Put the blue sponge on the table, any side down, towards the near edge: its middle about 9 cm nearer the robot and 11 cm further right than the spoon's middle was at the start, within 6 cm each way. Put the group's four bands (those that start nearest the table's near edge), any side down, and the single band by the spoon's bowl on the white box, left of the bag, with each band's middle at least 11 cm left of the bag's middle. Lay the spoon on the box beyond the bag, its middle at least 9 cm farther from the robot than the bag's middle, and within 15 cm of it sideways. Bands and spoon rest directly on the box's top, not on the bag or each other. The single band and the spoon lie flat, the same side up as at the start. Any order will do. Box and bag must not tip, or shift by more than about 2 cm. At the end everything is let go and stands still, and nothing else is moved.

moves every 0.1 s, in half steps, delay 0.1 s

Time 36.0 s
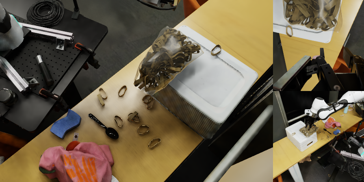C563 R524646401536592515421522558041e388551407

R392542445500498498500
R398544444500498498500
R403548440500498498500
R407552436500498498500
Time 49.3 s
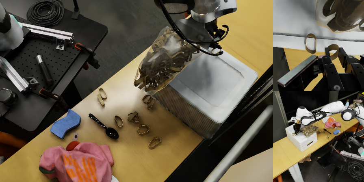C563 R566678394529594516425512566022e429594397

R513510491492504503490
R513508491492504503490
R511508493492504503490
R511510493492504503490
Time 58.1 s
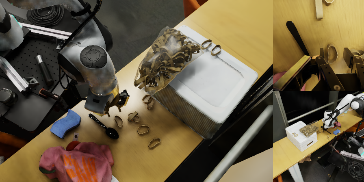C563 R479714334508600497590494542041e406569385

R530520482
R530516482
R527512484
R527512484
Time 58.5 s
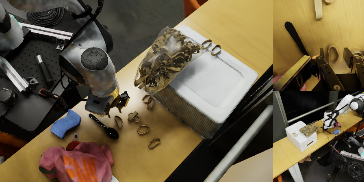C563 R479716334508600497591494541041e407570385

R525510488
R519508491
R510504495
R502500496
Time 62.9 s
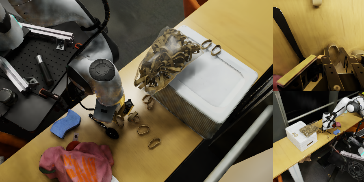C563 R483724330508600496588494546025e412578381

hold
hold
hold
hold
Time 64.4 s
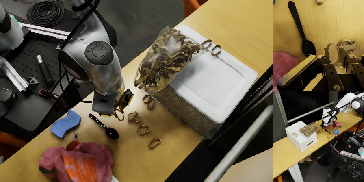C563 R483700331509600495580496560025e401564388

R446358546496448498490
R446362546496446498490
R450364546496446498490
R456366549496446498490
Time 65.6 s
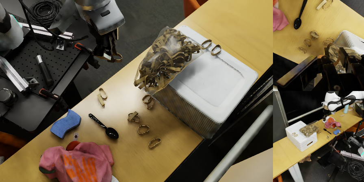C563 R484648356512599495520503598025e374546411

R581488563502462496490
R585494561502462496490
R590502559502462498490
R594508558502462498490
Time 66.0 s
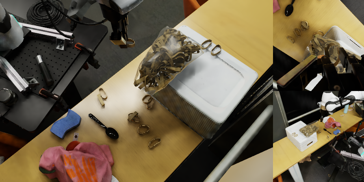C563 R493645366514599496504504600025e377546411

R594510554502462498490
R596514552500462498490
R596516552498460498490
R596516550498460500490
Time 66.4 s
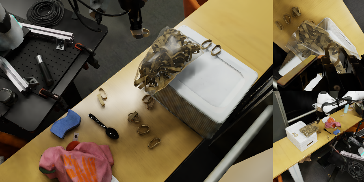C563 R504645374515599498488504599025e383549410

R598518552498460500490
R600518552500460498490
R598520550500462498490
R600520550500462498490
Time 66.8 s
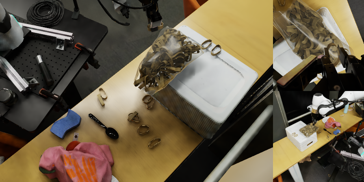C563 R516647383516599498471506596025e391552407

R600522550500460498490
R600522550500460498490
R602524552500460498490
R604524553500460498490
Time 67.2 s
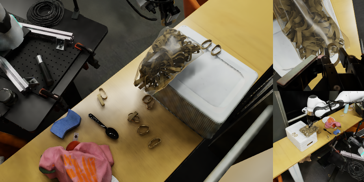C563 R527649390516599499456508589025e400557406

R604524551500462498490
R606528549500462498490
R608530549500462498490
R607532547502462498490
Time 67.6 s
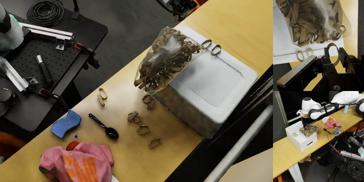C563 R539652397515599500442509581025e410565405

R607544541502464496490
R606554535502466496490
R600556526502470496490
R584570509504478496490
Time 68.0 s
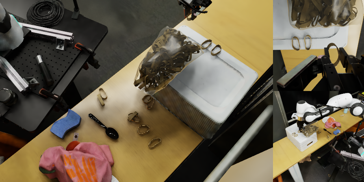C563 R550658403515599500430510571025e420575405

R569580492504486496490
R553572484504490496490
R546568482504492496490
R543560487504492494490
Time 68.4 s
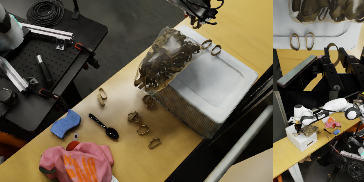C563 R555669401514599501428509569025e427584404

R539554491505494492490
R539548495503494492490
R536540497503494492490
R536534501503494492490
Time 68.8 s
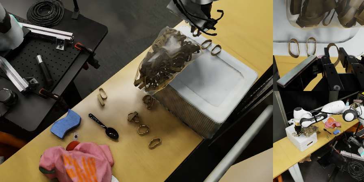C563 R557676400513599502428508569025e429590403

R534528501503492490490
R534524501503492490490
R532522501503494490490
R532522501501494490490
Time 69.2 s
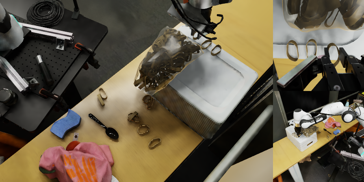C563 R558679400513599502428508569025e431592403

R530524502501494490490
R530520502501494492490
R528516502503494492490
R528510502503494492490
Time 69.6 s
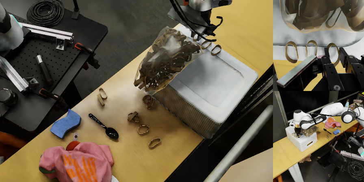C563 R558682400513599502428508569025e431593403

R526508500503494492490
R526506500503494492490
R524506502503494492490
R522506502503496492490
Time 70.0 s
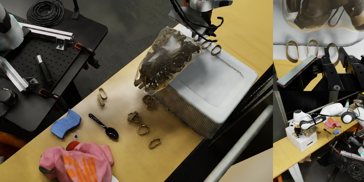C563 R560682400514599502427509568025e432594403

R516506503502498494514
R508502505502498496510
R504500504502500498510
R500498504
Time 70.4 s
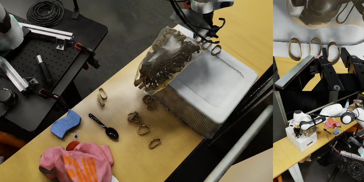C563 R562683400517599503426511567035e432596403

R498498504
R498498504
R498498504
R498498502
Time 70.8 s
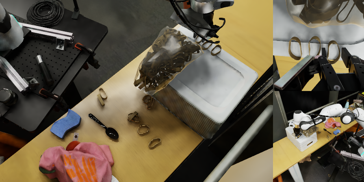C563 R562683400517598503426511567034e432596403

hold
hold
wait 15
R492480499
R488458499
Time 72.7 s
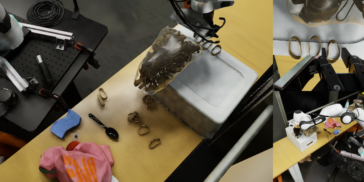C563 R562682400517598503427511567034e432595403

R480424502500502502500
R467398505502506504500
R451382514502522504500
R434378521504536506500
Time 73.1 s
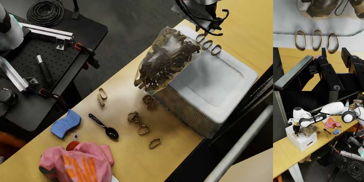C563 R562669401519598503429511569034e429589404

R413406515504542506500
R397432506502542506500
R392458495502540506500
R385474485502540506494
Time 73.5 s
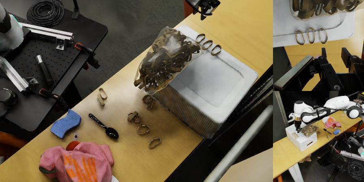C563 R552654403517598502443508582034e421576406

R385482481502540504494
R387486481500538502500
R385490481500538500500
R383492481500540500500
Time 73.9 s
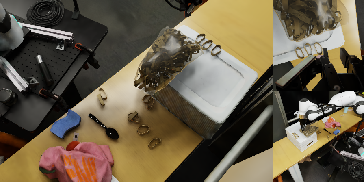C563 R538651401515599500459506591028e410564407

R387494481500538500500
R387502477500538500500
R388510473500540500500
R394516471500538498500
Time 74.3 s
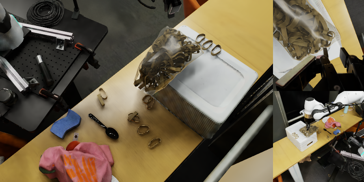C563 R524650398514599499477505597028e399556409

R398528468500538498495
R402536466500538498495
R408540469502538498500
R414548467502538498500
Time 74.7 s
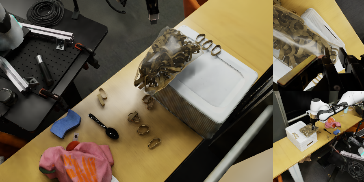C563 R511654393512599497495504600023e390551411

R419552465502538498500
R425554464500536498500
R429560464500538498500
R433564462500538498500
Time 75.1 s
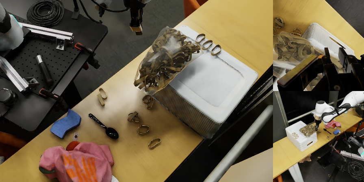C563 R500662387511599496513502599023e386549411

R439562465500536498500
R441566461500536500496
R445568461500536500500
R449568460500536500500
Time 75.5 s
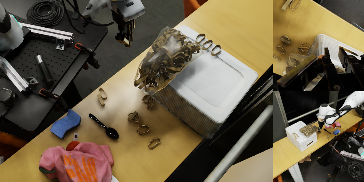C563 R491671381510599496532501595019e384549410

R453572460498536500500
R455578458498536500500
R459580459498534500500
R461586457498534500500
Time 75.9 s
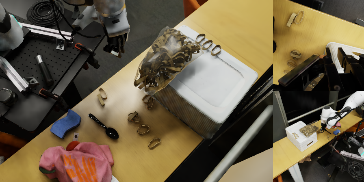C563 R483681376508600496549500587019e385549408

R461588457498534500500
R463586459498534502500
R463588459498534502500
R465588459500534502500
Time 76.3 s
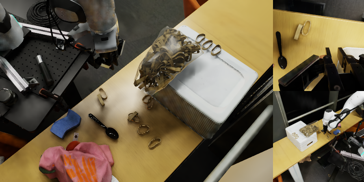C563 R477692370507600495564500577019e389552405

R467584463500532500500
R471582464500530500500
R475578468498528500500
R478572474498524500500
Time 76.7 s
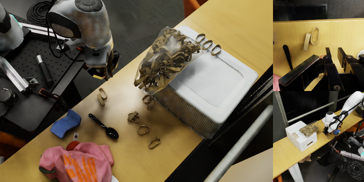C563 R471703364505600495576499565019e394555401

R484564481498520502500
R489556487498516502500
R495548490498514500500
R499540492498510500500
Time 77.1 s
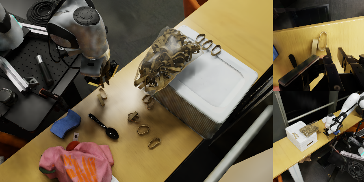C563 R468710362504600495583499557019e398558398

R502534494498508500500
R504532494498506500500
R508532497498506500500
R510532497498506500500
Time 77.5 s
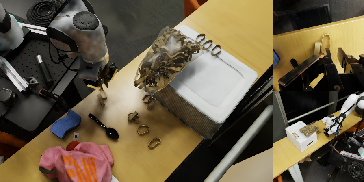C563 R467713361504600495585499553019e400559397

R510534497498506500500
R512528497
R512524497
R514518499
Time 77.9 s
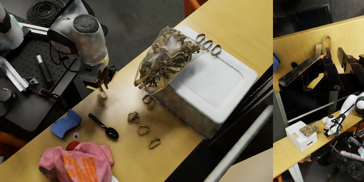C563 R467715361504600495586499551019e401560396

R512516499
R512514499
R512514499
R510514499
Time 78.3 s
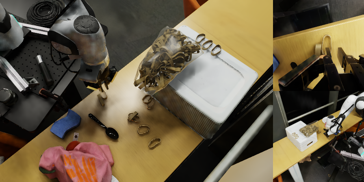C563 R468716361504600495586499550019e402561396

R508510499
R504506498
hold
hold
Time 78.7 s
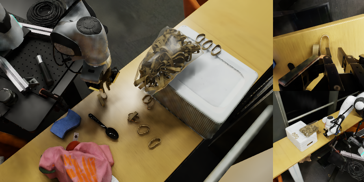C563 R469717361504600494586500551019e404562396

R498496500
R498496502
R498496502
R498496502
R498496502
R498496502
R498496502
R498496502
R500508500500496500500
R500516500500492500500
R500518500500492500500
R500526498502492500500
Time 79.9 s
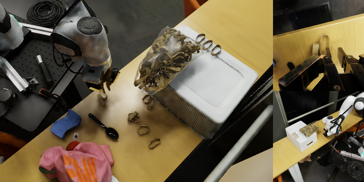C563 R469718361504600494585500552019e404563396

R500530498502494500500
R500532498502492500500
R502530496502494500500
R502530496500494500500
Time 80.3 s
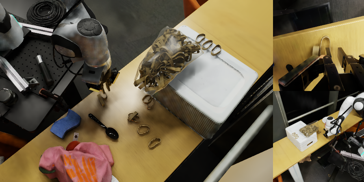C563 R468720361504600494585500553019e406564395

R502530494
R500526494
R502522494
R503516492
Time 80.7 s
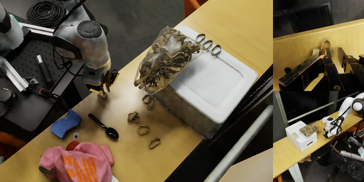C563 R468722361504600494584500554019e407565394

R505512492
R505512492
R505512492
R502510494
R502508496500498500481
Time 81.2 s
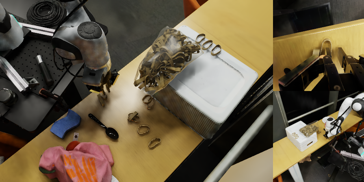C563 R468723361504600494584500554019e407566394

R502506498502498500481
R500502498502498500484
R500498500502500500494
hold
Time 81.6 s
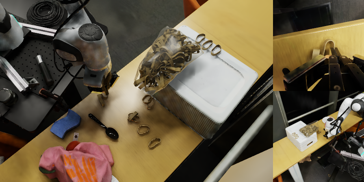C563 R468724360504600494583500555002e408567394

hold
hold
R500498504
R498498504
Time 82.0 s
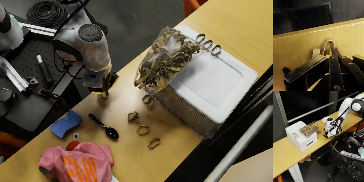C563 R469724360504600494583500555002e408567393

hold
hold
hold
hold
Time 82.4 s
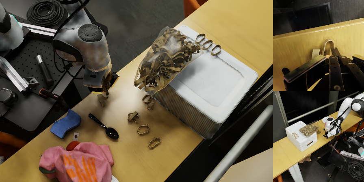C563 R469724360504600494584500555002e408567393

hold
hold
hold
hold
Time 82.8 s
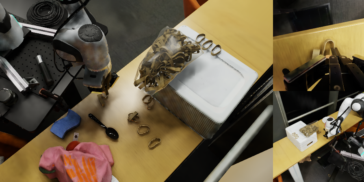C563 R468724360504600495584500555002e407566393

hold
R500474502
R502452504
R515416517498484498499
R524390530498468498499
R532374547500456498499
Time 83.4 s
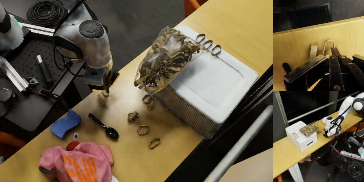C563 R472716362504600495580500560002e403562396

R536368557500450498499
R537370561498448498499
R541376564498448498499
R545382564498446498499
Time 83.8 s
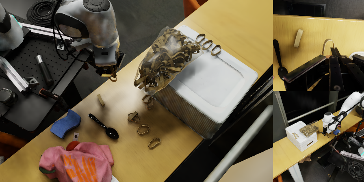C563 R479697371506600496561499579002e394554402

R551384562500446500499
R557388561500446500499
R561390559498446498499
R567394560498446498499
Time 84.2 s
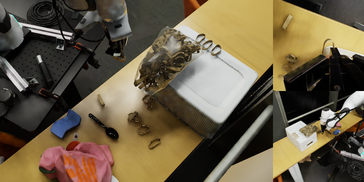C563 R488679382508600498536499593002e387550408

R571398562500448498499
R579402567500448498499
R587406569500446498499
R597416570500446498499
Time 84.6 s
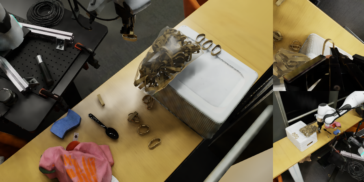C563 R498663392509600500508499600001e385549411

R605424571500446500499
R607448563500452500499
R608470555500458500499
R607486545500462500499
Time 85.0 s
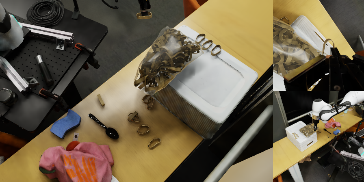C563 R510650403509600503482499598001e389550412

R608504535500462500499
R612516531498464500499
R614524529496464500499
R616534527496464500499
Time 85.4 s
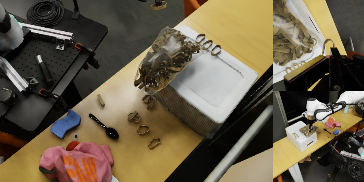C563 R522649410509599506463497593001e399556409

R616540525496464500499
R616544523496464500499
R617552515496464500499
R618558509496464498499
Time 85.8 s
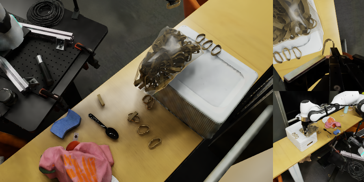C563 R534653415507599508446497584001e411565407

R616564503494466498499
R599576486494466498499
R587586471494468498499
R569578465496474498499
